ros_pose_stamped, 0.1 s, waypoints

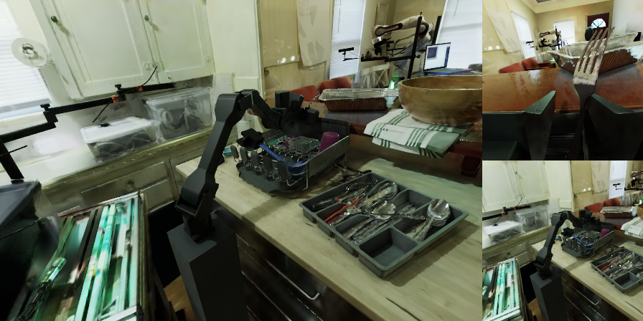R 650 128 192, 100 8 -6, 7 -99 -12, 37. Camera -168 -459 442, 53 73 -43, 77 -63 -11
pose: {position: {x: 0.6504, y: 0.1285, z: 0.1916}, orientation: {x: -0.728, y: 0.015, z: -0.683, w: 0.067}}
gripper: {position: 0.0365}

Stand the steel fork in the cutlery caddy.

pose: {position: {x: 0.6504, y: 0.1287, z: 0.2016}, orientation: {x: -0.730, y: 0.012, z: -0.680, w: 0.068}}
gripper: {position: 0.0363}
